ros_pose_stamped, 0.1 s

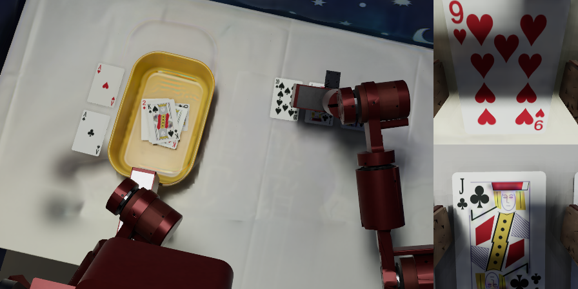R 539 -170 18, 34 3 -94, 7 -100 0, 65. L 225 124 14, -1 0 -100, -100 -2 1, 65. Camera 129 -41 1208, 22 5 -97, 22 -98 0
right_pose: {position: {x: 0.5388, y: -0.1697, z: 0.0178}, orientation: {x: -0.984, y: -0.033, z: -0.173, w: 0.007}}
right_gripper: {position: 0.0645}
left_pose: {position: {x: 0.2247, y: 0.1245, z: 0.0139}, orientation: {x: 0.715, y: -0.699, z: -0.002, w: 0.004}}
left_gripper: {position: 0.0649}

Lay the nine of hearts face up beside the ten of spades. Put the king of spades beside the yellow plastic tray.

right_pose: {position: {x: 0.5380, y: -0.1656, z: 0.0190}, orientation: {x: -0.984, y: -0.033, z: -0.173, w: 0.010}}
right_gripper: {position: 0.0634}
left_pose: {position: {x: 0.2247, y: 0.1246, z: 0.0138}, orientation: {x: 0.715, y: -0.699, z: -0.002, w: 0.004}}
left_gripper: {position: 0.0639}
